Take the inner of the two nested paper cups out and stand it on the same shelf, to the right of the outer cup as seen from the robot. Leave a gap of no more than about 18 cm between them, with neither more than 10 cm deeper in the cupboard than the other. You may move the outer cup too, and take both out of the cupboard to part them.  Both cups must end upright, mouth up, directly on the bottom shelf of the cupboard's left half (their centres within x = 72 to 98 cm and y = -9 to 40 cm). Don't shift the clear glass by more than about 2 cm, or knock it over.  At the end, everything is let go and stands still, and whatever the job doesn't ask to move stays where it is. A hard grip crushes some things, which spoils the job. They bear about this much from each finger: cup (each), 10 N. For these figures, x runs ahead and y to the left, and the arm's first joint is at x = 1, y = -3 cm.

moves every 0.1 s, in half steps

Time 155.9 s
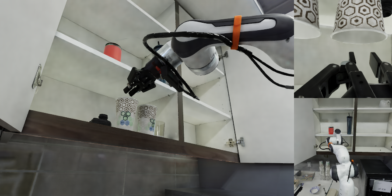C477 R484433396429548551443503418029e616462304

R573504548498518508500
R571506544498516508500
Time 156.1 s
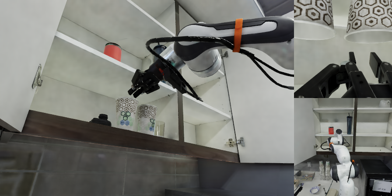C477 R488432400430547553440501420029e617461304

R577508547499518510500
R579508547501518510500
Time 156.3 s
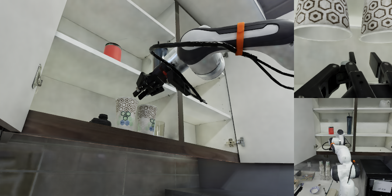C477 R493432405431546556436499423029e619461303

R577508545501518510500
R560508528500514506500
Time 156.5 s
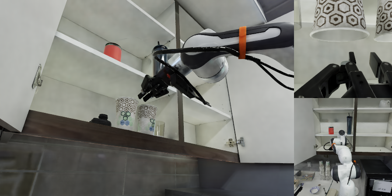C477 R497432409432544559433497426029e621460303

R553508523500512504500
R547506517500512504500
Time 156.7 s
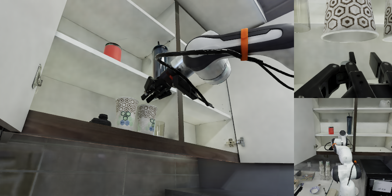C477 R500433411433544560431496427029e622460302

R545504519502512504500
R543504519502510504500
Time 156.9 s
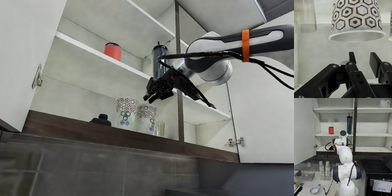C477 R503432413434543562430494429029e623460302

R539506516502508502500
R535506512502508502500
